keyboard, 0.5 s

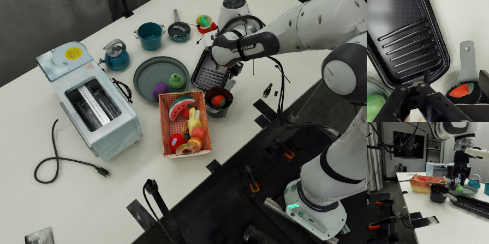R 159 932 695, 4 100 -1, 73 -3 -68, 67. Camera 1059, -1 89 45, 100 1 0

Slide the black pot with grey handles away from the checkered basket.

> d16 f5 s8
